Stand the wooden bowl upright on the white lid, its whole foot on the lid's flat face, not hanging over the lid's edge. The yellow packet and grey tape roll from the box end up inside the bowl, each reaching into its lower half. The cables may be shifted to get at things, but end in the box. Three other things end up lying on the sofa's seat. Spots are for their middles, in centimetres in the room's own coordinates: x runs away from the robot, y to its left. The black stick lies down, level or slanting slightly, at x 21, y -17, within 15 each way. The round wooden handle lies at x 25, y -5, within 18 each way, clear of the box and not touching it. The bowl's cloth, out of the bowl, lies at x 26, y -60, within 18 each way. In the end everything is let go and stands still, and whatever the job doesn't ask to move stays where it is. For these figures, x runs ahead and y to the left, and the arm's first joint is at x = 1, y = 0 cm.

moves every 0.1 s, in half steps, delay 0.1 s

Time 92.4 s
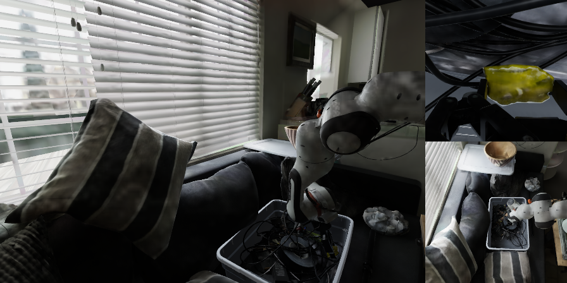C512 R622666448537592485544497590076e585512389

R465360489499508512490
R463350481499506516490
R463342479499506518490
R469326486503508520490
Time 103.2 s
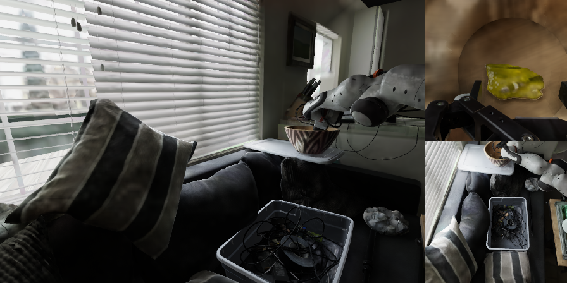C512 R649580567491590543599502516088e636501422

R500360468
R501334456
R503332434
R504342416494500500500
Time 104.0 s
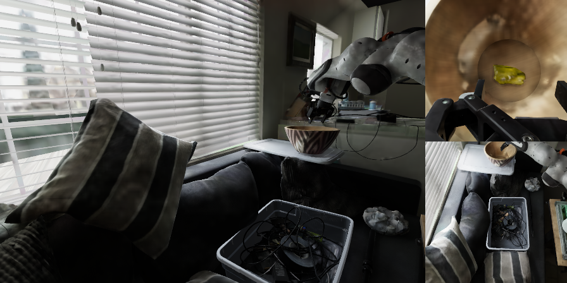C512 R649542557489589544598502522081e629475412

R506496384496494498495
R506500382498492498495
R507500374500490496500
R508496390500492498500
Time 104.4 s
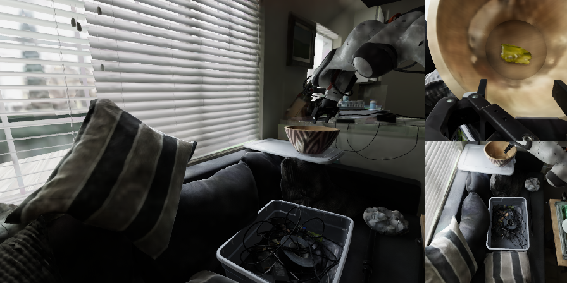C512 R648542543487589543596501528076e625463403

R498498386502490498500
R494502383502486498500
R491506375502484498500
R492504391502488498500
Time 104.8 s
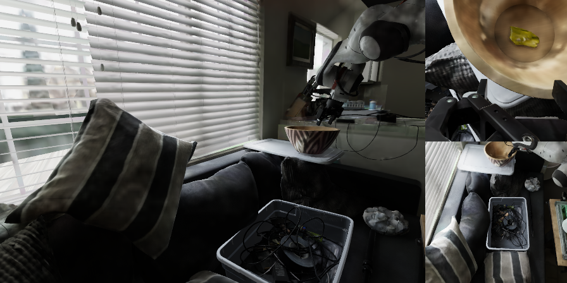C512 R647543532485589543594499534076e624456395

R486508393502486500495
R480514392502484498495e540426421
R476518386504482498495
R479514402504484500500
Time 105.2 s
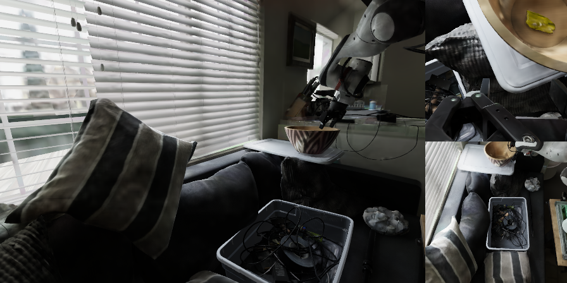C512 R643547519482589542590498543071e626448386

R471516404504482500500
R465518405504480500500
R461524401504478500500
R468520415504484500500
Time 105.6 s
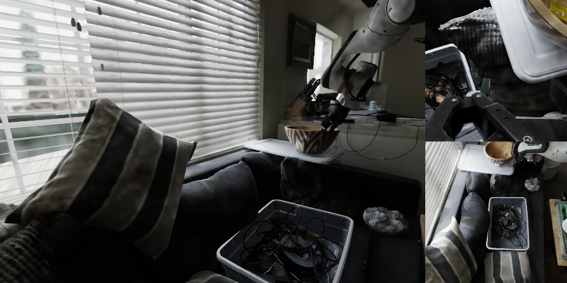C512 R638550510479589541586497551071e629443381

R466522415504484500500
R464524415506482500500
R458530411506480500500
R467522423506484500500
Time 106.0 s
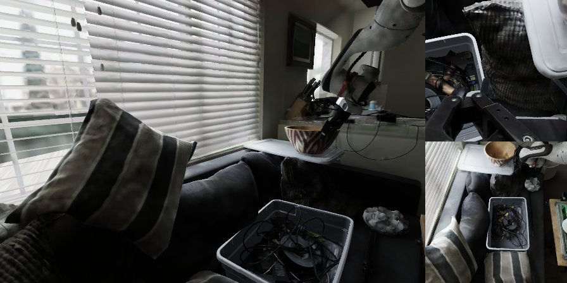C512 R632555500476589539580496560071e632440377

R469526424506484500500
R467532423508482501500
R466540419508480501500
R477532432506486500500
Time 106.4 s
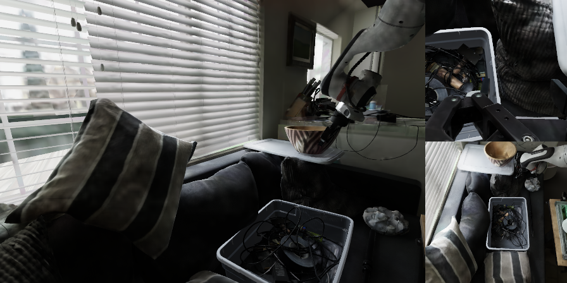C512 R625561491471588538573494568071e633438374

R479536432504486498500
R479540434506484498500
R475550428506482498500
R486540439504486498500
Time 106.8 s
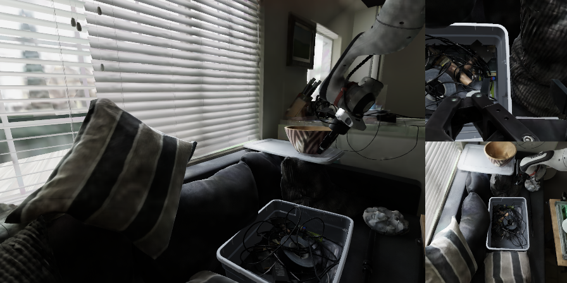C512 R617569482466587536564493576071e632438373

R492548443504486496500
R494556445504486494500
R492570443504484494500
R499562452503488492500
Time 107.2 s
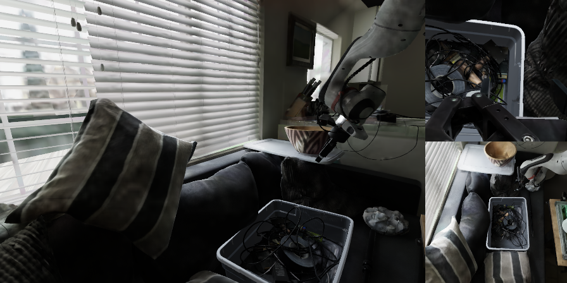C512 R613575475463586536558491581071e630439374

R499570454501486492500
R497576456500486494500
R493586453500484494500
R501574460500488496500
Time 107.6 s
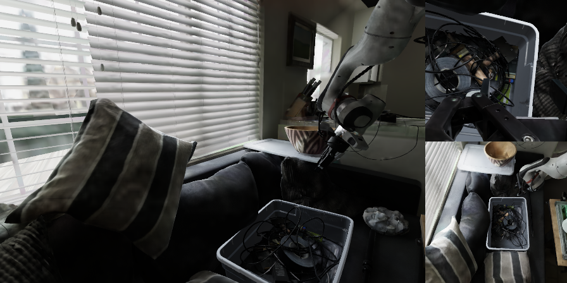C512 R608585468461586533549489586071e625443377

R503578462500486494500
R503582464500486494500
R500590466502484494500
R506576474502488496500
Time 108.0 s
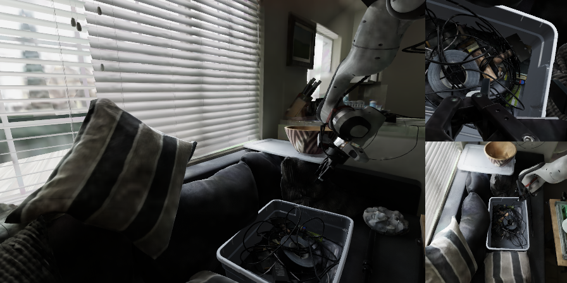C512 R606595463459586531542488590071e620447380

R506580476502488494500e461546537
R504584478502488494500
R502592476502486494500
R507578482500490494500
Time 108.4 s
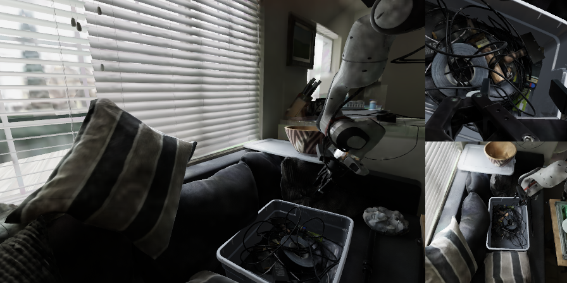C512 R602607458456585528533486593071e613454385

R507584480500490494500
R506586478502488494500
R502594474502486494500
R508580478501488492500
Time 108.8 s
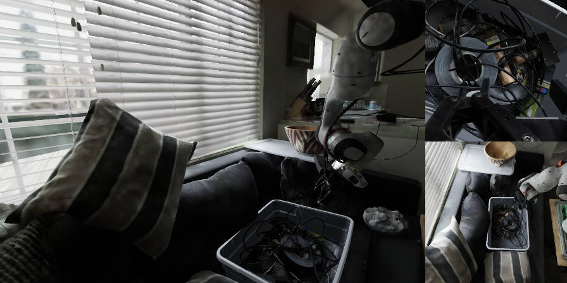C512 R599618454454585526526485595071e607461389

R507584480501488492500
R503588484502488494500
R501592484502488494500
R507582486502492494500
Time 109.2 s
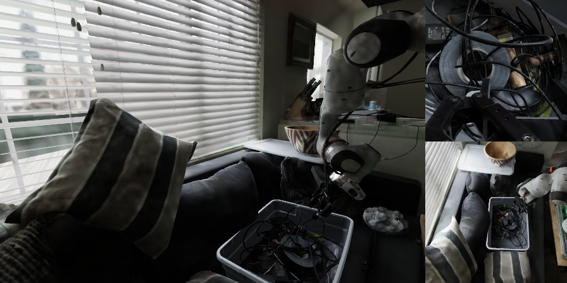C512 R596628451453585524519484597071e602469391

R508574495501496492500
R506564504500498494500
R505554508
R505548510
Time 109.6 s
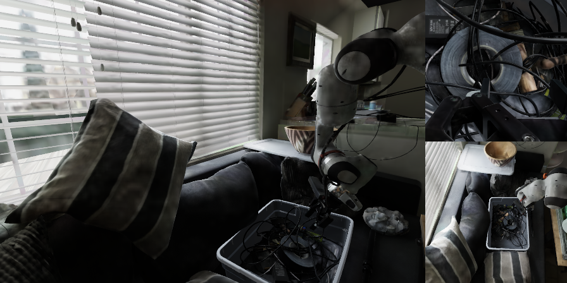C512 R594637451453585522516483597071e598477394

R511542509
R514536507500502494500
R516530505
R518528505
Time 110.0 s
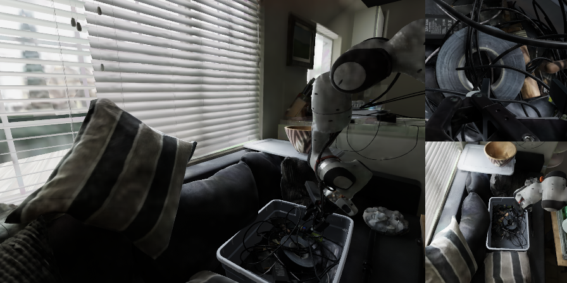C512 R591641452453585522515483597071e597482395

R518526503
R518526503
R520522503500502494500
R524518502500502494500
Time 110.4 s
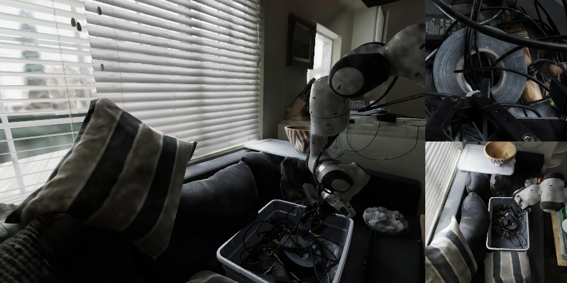C512 R590644452453585522515483597071e596484395

R526512502500502494500
R528508500498504494500
R526506500498504494500
R526506500498504494500
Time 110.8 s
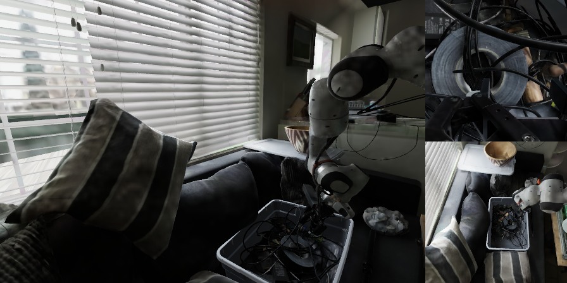C512 R590645452453585522515483597071e595486396

R526506500498504494500
R522504500
R514502499
R506498498
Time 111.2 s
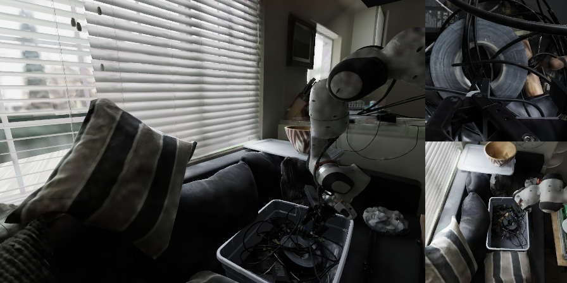C512 R593646452455586522516483597071e596486396

hold
hold
R498496498
R498496498
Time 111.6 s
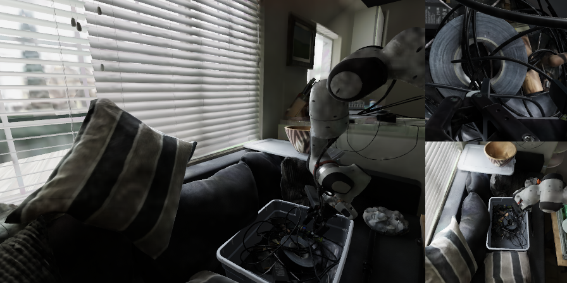C512 R594646452455587522516483597071e596486396

R498496500
R498496500
hold
hold
hold
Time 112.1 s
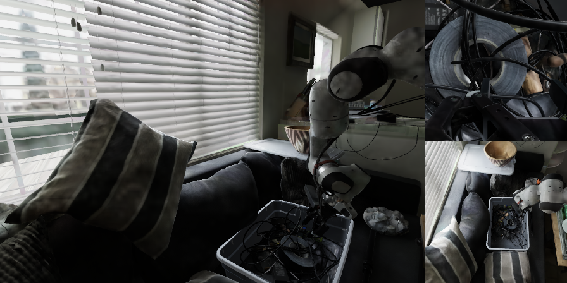C512 R593646452456587522516483597071e595486396

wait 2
R483522507500498502500
R467546514
R452566521498498504500
R454572521
R465580518
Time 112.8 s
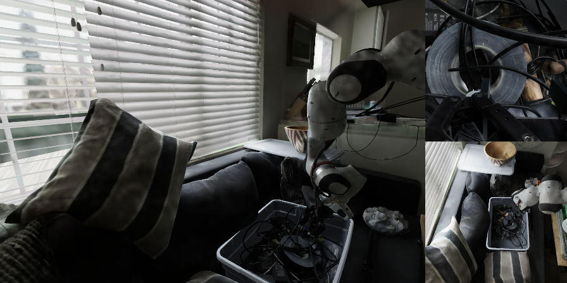C512 R588649454454586522515484597071e594490396

R477580516
R483574517
R485566517
R487558515
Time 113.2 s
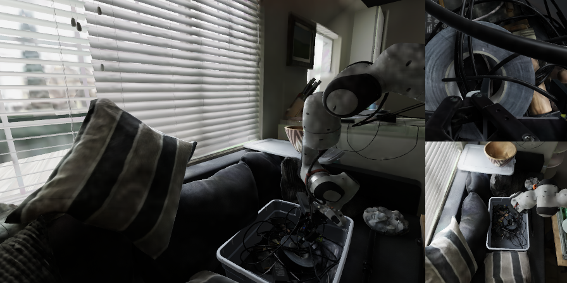C512 R585657456454586521515484598071e592498397

R487550515
R489546513
R489542511
R491540509
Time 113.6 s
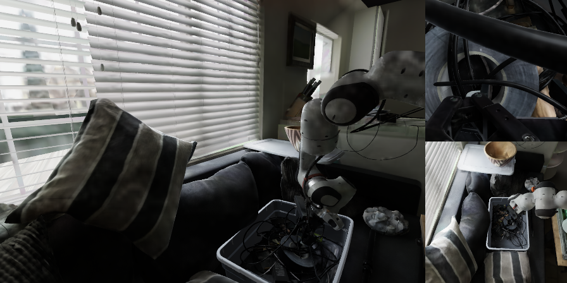C512 R584661457454586521514484598071e592502397

R491540509
R493536508
R496532506
R498526506
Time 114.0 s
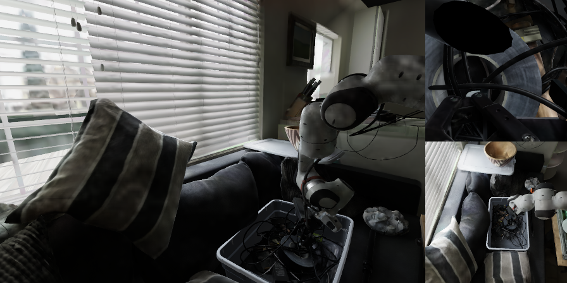C512 R583663457454587521514484598071e592504397

R498522504
R498520504
R498520504
R500518504
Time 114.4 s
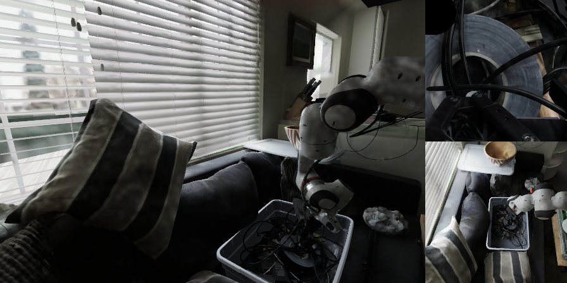C512 R583665458454586521515484598071e592506398

R500514504500500502460
R500508502500500502460
R500502500500498502460
R498498500502498500460
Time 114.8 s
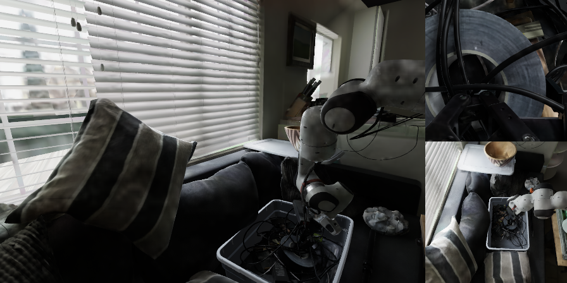C512 R583667458454586521516485597046e593507399

R498496498502498500460
R498496498502498500460
R498496498502498500460
R498496498502498500460
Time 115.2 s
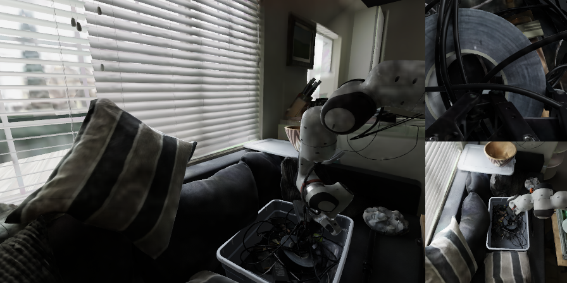C512 R583667458454586521516485597043e593507399

R498496498
R498496498
R498496498
R498496498
R498496498
R498496498
R498496498
R498496498
R498496498
R498496498
R498496498
R498496498
R505466492
R513438487
R521396487502502500490
R527354490500508502490
R526316500502514504490
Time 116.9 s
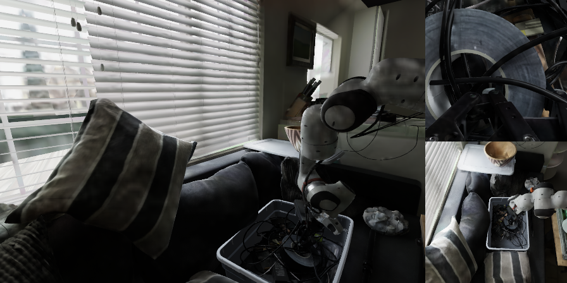C512 R586662458455587522516484597043e594502399

R514338497500512504490
R515328493500512506490
R519324489498514506490
R515358483496512506490
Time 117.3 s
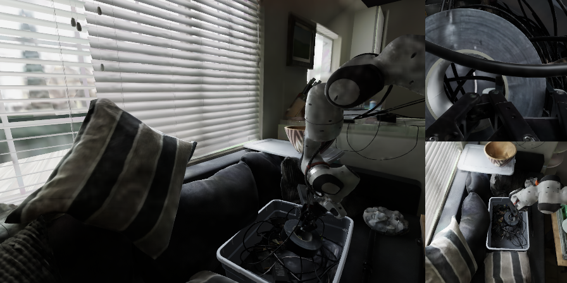C512 R589644461457586527522481596043e596487397

R519346487496514506490
R525334490495518508490
R532316494495522508490e580340442
R523346490497518508490
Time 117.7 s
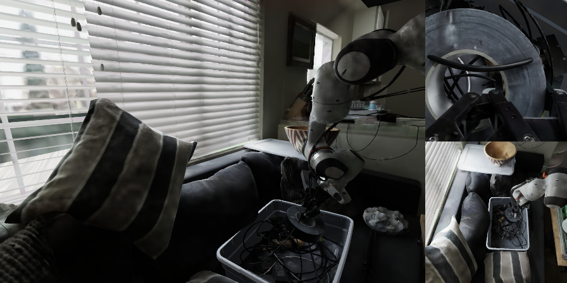C512 R594625464460586531530480593043e602471392

R527340490497518510490
R535334490497520512490
R548324495499524512490
R536354495499518512490
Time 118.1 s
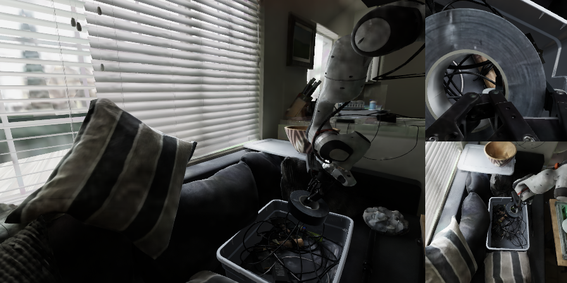C512 R600607466463586536538479590043e611457387

R536348495501520514490
R540342495499522514490
R550330500501524514490
R534358496501518514490
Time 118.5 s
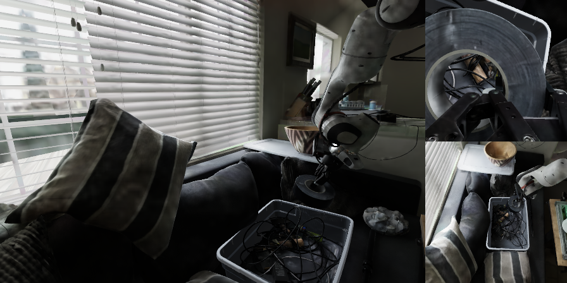C512 R607593468467586539546478586043e620447381

R536352501503520516490
R542348503503522516490
R553340518503524516490
R558332530505526516490
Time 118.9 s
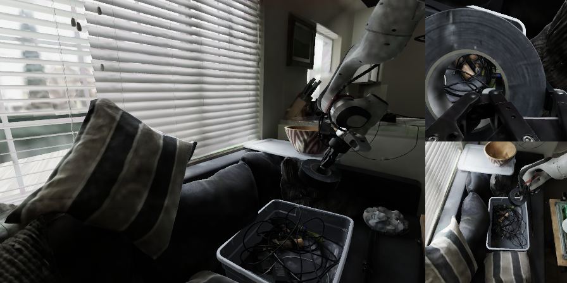C512 R615576472471585544554477581043e632439373

R561332543505528518490
R563340551505530518490
R562354561505530518490
R563366569505530518490
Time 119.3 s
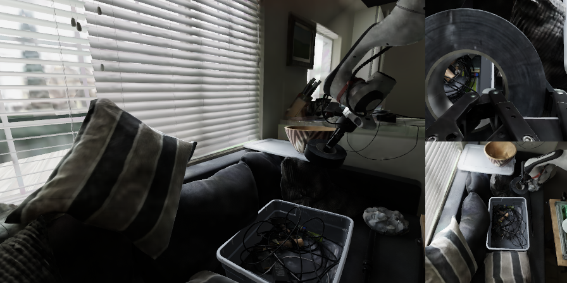C512 R628553484476583551566476571043e645433365

R553392566503526516490
R545410567503522514490
R535424569501518514490
R518442553499514514490
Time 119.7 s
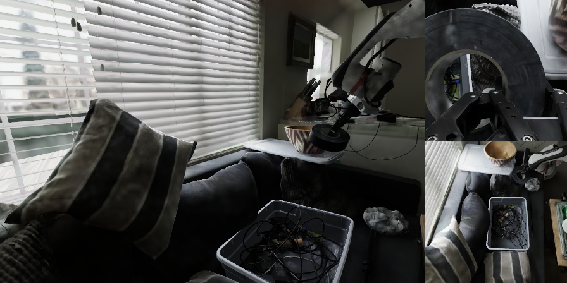C512 R637543493480581556574475563043e649432363

R518450559499512512490
R523454568499514510490
R528454580497514508490
R523462570497512508490
